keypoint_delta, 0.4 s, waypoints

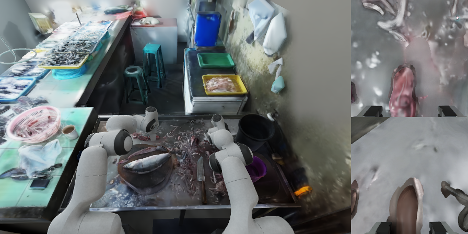R 421 1113 869, 38 89 26, 58 0 -81, 35. L -165 1061 794, -1 100 0, 6 0 -100, 53. Camera 1129, 1 73 68, 100 -1 0

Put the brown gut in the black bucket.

R496483497502501497497501504 L500500500500500496500500505
